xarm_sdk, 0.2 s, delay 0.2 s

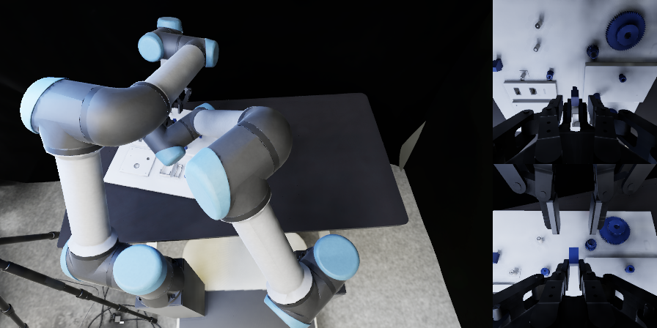R 536 226 98, 54 -14 -83, -25 -97 0, 11. L 587 212 135, -41 11 -90, -26 -97 0, 32. Camera -166 -8 1007, 49 -3 -87, -6 -100 0
right.set_servo_cartesian([536.1, 226.2, 98.4, 180.0, -33.8, -14.4])
right.set_gripper_position(112)
left.set_servo_cartesian([587.3, 212.4, 134.6, -179.9, 25.4, -14.8])
left.set_gripper_position(316)

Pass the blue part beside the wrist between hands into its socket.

right.set_servo_cartesian([535.7, 226.3, 98.4, 179.9, -33.8, -14.3])
right.set_gripper_position(5)
left.set_servo_cartesian([582.2, 213.8, 122.1, -179.6, 24.8, -14.7])
left.set_gripper_position(317)
